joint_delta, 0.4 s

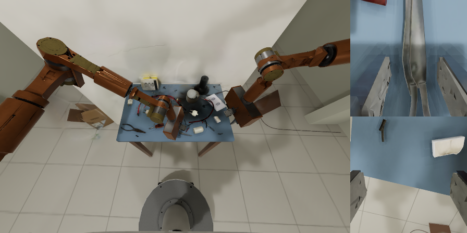R joints 34 49 -15 -110 89 73 -19, 560 -273 134, 1 0 -100, 97 26 1, 49. L joints -31 81 25 -98 -88 47 3, 530 -17 18, -8 -23 -97, -94 33 0, 26. Base. Head 0 62. Camera 299 2 640, 47 1 -88, 0 -100 0

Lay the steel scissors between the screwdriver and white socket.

L465475475468468524510499 B500500500 E500500
